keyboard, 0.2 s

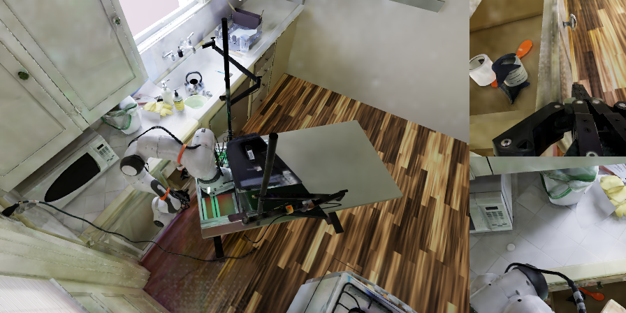R -340 1546 664, 32 47 82, 83 27 -48, 0. Camera 1294, 0 85 53, 100 0 0

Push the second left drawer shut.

> a18 w15 k4 q7 j2 x1
